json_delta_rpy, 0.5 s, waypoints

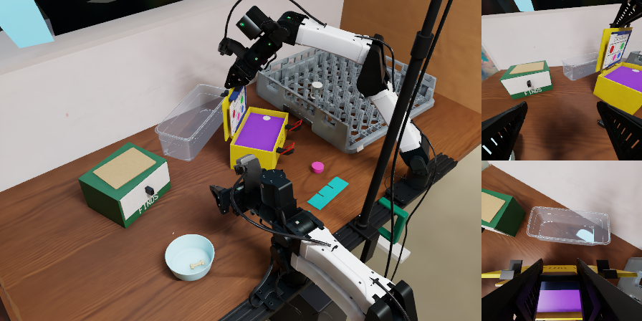R 498 36 252, 53 35 -77, 55 -83 0, 44. L 242 245 159, 99 -1 -16, -2 -100 -6, 96. Camera -356 698 881, 58 -48 -66, -63 -77 0

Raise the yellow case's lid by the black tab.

{"right": {"position": {"x": 0.3, "y": -0.3, "z": -2.5}, "rotation": {"roll": -0.3, "pitch": -0.1, "yaw": 0.0}, "grip": 0.57}, "left": {"position": {"x": 0.0, "y": 0.1, "z": 0.2}}}
